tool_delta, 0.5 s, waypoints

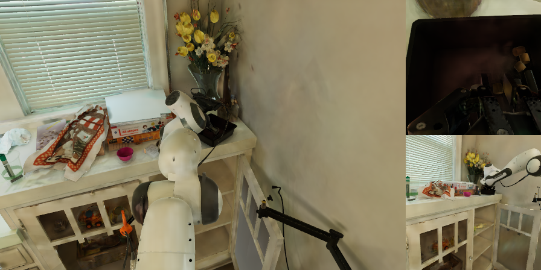R 56 694 1012, 49 74 46, 68 1 -73, 25. Camera 718, 0 58 82, 100 0 0

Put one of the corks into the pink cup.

R494501504500500500475
